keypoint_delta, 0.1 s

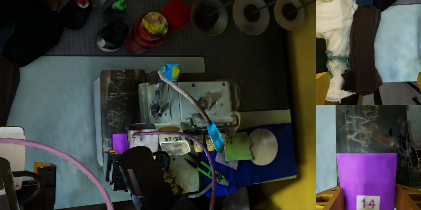R 255 830 -5, -1 87 49, 100 -1 5, 47. L 10 650 -28, -1 89 46, 100 -1 4, 93. Camera 951, 36 93 11, 93 -36 0

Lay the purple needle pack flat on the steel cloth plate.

R496508510500500500491501502 L500500500
